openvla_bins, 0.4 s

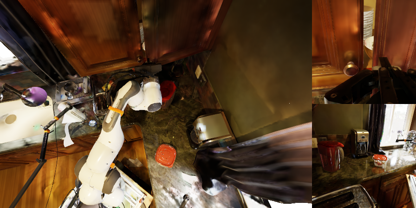R -46 -262 883, -11 -81 57, 99 -11 3, 0. Camera 1324, 0 -41 -91

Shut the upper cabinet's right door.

122 116 133 128 129 130 1
